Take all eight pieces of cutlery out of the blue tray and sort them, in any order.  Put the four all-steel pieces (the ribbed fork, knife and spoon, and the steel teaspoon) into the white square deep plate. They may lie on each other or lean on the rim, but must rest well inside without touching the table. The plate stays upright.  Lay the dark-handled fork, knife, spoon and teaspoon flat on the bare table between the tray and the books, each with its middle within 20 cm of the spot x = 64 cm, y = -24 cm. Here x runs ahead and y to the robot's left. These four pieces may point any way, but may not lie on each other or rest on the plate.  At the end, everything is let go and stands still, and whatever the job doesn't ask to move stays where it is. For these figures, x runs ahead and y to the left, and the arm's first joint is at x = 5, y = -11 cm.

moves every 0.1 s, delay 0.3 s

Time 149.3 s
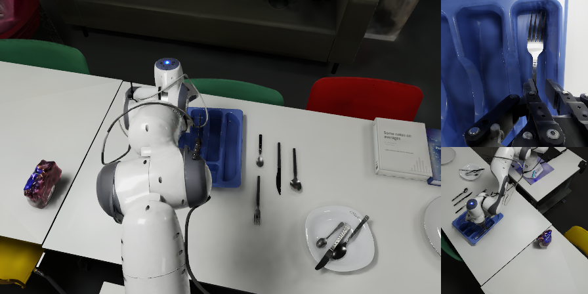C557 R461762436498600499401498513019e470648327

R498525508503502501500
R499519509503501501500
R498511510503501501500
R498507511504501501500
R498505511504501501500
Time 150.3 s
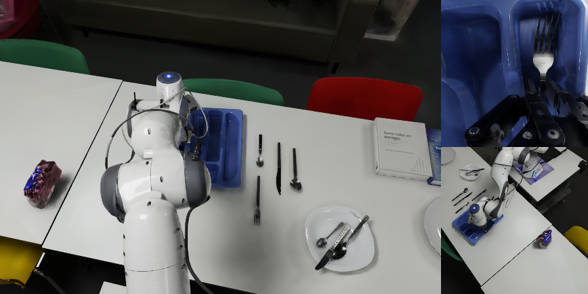C557 R461774434498600498401499514018e469654330

R498502503
R498500501
hold
hold
hold
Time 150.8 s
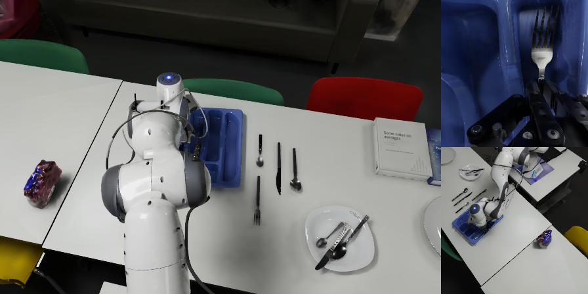C557 R461775437498600500401498515012e469655330

hold
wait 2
R500501499499500500488
R500501499500500500488
R500500499500500500491
R500500499500500500493
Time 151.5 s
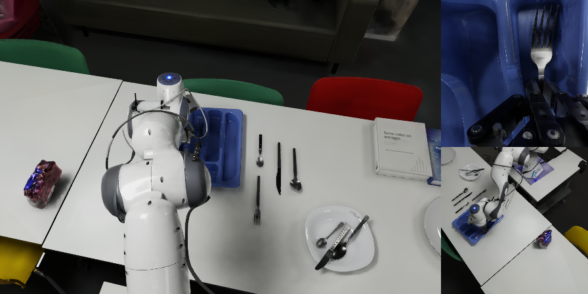C557 R461775437498600501401497515011e469656330

R500500499500500500493
R500500499500500500493
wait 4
R500498499
R500495499
R500485499
R500475499
R500463499
R500452498
R501450495
R501451491497500500493
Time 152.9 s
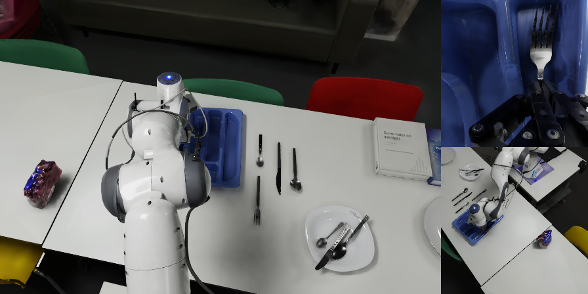C557 R461774437497600501401497515007e469655330

R502464488496500500493
R503476487496500500493
R503487487496500499493
R504492487497500499493
R504492488497500499493
